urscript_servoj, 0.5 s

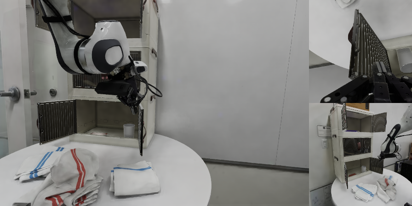R joints -15 26 1 -124 2 180 -1, 660 -173 234, 48 -14 -87, 28 96 0, 0. Camera 47 -354 347, 98 16 -12, 16 -99 3
servoj([-0.2632, 0.4496, 0.0090, -2.1703, 0.0329, 3.1391, -0.0095])
rq_move(254)

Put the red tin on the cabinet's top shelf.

servoj([-0.2509, 0.4479, -0.0024, -2.1725, 0.0302, 3.1402, -0.0056])
rq_move(255)
